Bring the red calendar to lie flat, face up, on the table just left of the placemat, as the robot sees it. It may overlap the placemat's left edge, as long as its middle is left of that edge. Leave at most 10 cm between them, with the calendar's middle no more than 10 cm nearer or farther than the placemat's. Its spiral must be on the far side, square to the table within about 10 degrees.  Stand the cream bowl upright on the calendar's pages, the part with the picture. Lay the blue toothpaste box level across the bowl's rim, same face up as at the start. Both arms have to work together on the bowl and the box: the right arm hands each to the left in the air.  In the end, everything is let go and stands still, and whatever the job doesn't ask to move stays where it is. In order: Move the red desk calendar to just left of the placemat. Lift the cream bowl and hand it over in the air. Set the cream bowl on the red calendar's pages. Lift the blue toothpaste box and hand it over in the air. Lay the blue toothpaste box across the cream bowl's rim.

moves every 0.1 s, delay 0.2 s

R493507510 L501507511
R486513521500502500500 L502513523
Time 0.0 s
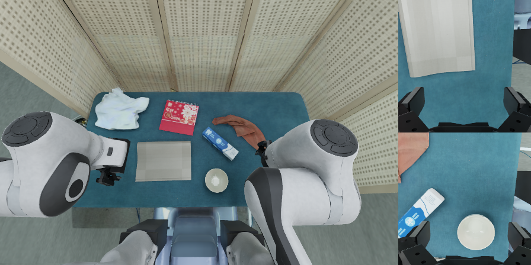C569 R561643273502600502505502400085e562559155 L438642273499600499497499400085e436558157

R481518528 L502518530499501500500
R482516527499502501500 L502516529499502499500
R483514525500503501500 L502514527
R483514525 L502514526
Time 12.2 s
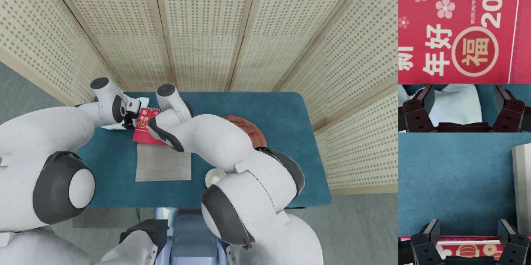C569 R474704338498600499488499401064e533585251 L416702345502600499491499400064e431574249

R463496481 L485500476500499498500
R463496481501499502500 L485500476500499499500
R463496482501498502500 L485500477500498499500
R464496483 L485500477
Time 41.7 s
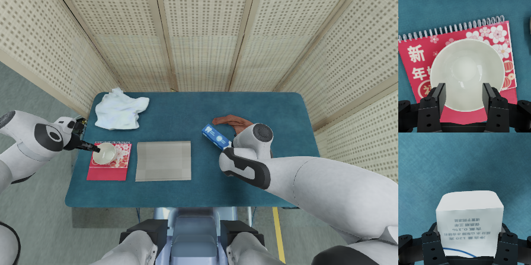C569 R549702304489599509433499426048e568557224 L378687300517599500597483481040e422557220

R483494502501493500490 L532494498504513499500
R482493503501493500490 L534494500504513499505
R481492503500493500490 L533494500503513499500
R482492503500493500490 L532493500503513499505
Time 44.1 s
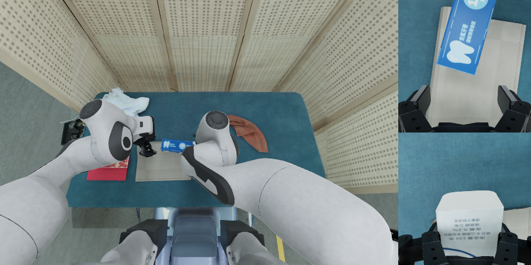C569 R507687301486599500492499400048e557555218 L458671302525597500516496401073e439551200

R494497504501498500490 L507498500501503500506
R493497503501497500490 L507498500501504500506
R492496504 L511498500501504499500
R494496504500499500490 L509498500500503499500
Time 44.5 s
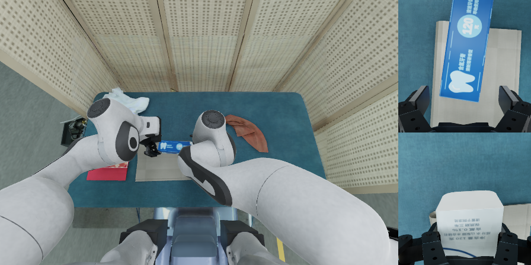C569 R504686301486599500496500400048e557555218 L463670302525597500509498400075e440551199

R495497504500499500490 L507499500500503499500
R494497504501498501490 L507498500501503500500
R494497503 L508498500501503500500
R494497503501499500490 L506499500501503500500
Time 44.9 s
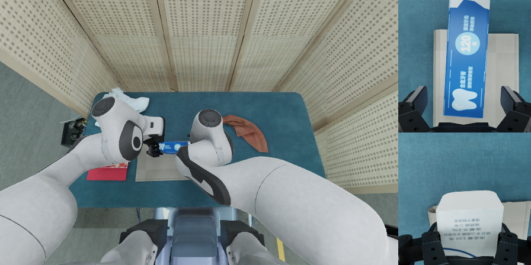C569 R502685301486599499499499400048e556555218 L467669302526597499503499400079e440551199

R496498503 L503499500
R497498504
R499498505
R499498505
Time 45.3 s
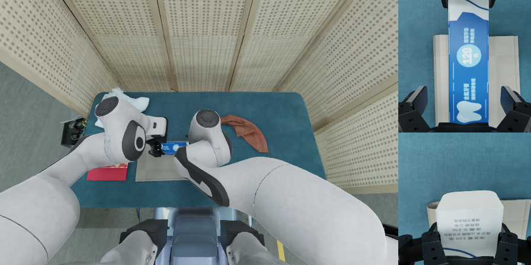C569 R501685301486599500501500400048e556555219 L469669302525597500500499400079e441551199

R499498504
R499498504
R499499503
hold
hold
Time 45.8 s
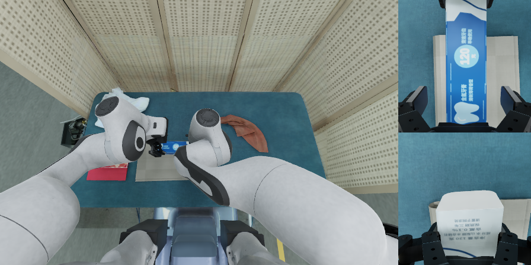C569 R501685301486599500501500400048e556555219 L469669302525597499500499400079e441551199

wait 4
L505510499
L510519498
L509517499
L505514502
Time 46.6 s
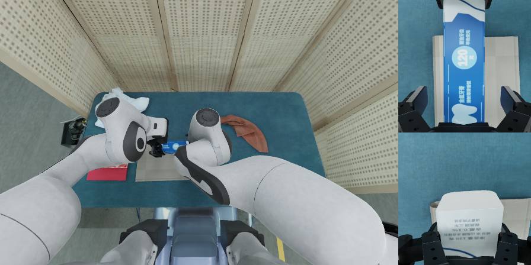C569 R500685302486599500501500400048e556555219 L470671301526597500500499400079e441551200

L502511502
L504515501
L504510501
L503506501
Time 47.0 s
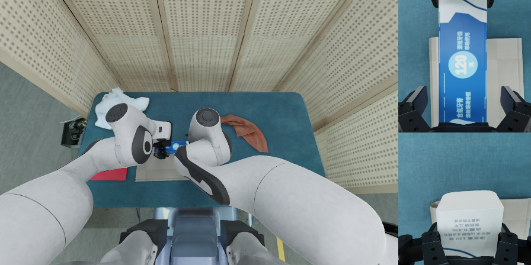C569 R500685302486599500501500400048e556555219 L472677301526597500500499400079e442551204

L502506501
L502509501
L503509501
L503507501
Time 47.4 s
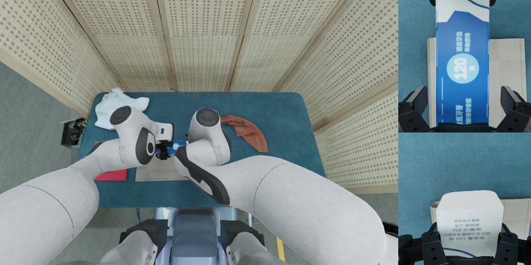C569 R500685302486599500501500400048e556555219 L473679301526597500500500400079e442552207

L503507500
L502506500
L501503501500500500460
L501500501500500500460
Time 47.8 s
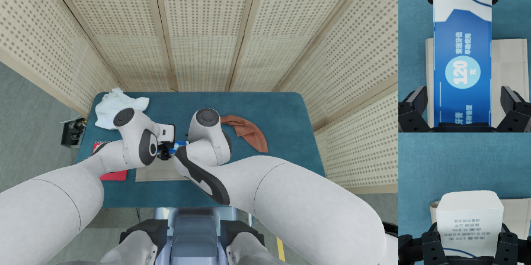C569 R500685302486599500501500400048e556555219 L474683301526597500500500400079e442552209

L501500501500500500460
L501500500500500500460
L501500500500500500460
L500501500500500500460
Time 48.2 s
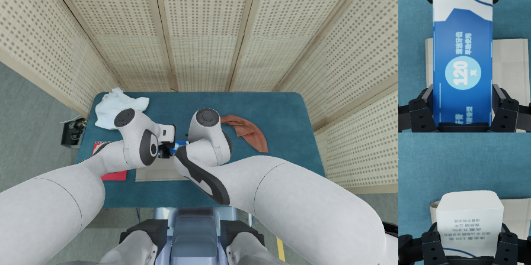C569 R500685302486599500501500400048e556555219 L474683302526597500500500400052e442552210

L500501500500500500460
L500501500500500500460
hold
hold
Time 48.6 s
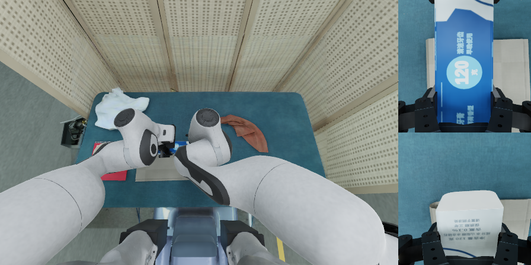C569 R501685302486599500501500400048e556555219 L474683302526597500500500400047e442552210

R499499500500500501531
R499499500500500501531
R500499500500500500531
R501500500500500500524
R504488498499500500515 L499497502
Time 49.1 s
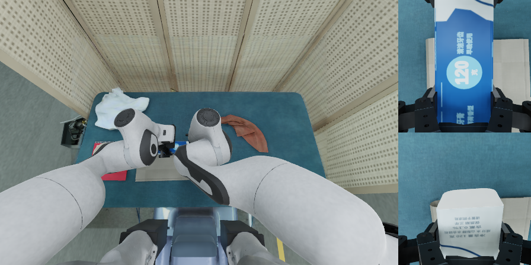C569 R500684302485599501500501400060e556555218 L474684301526597500500500400047e442552210

R505473499499500500505 L499497501
R504474498
R504480497
R507485498
